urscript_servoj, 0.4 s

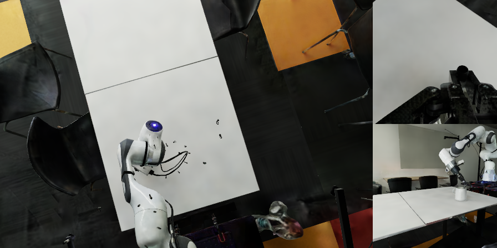R joints 24 52 -27 -81 49 95 30, 597 166 146, -42 46 -78, 76 64 -3, 15. Camera 613 -89 1557, 8 -2 -100, -31 -95 0
servoj([0.4194, 0.9157, -0.4767, -1.4210, 0.8580, 1.6586, 0.5240])
rq_move(213)

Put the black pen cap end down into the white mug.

servoj([0.3902, 0.9761, -0.4599, -1.3456, 0.8760, 1.6596, 0.5143])
rq_move(243)
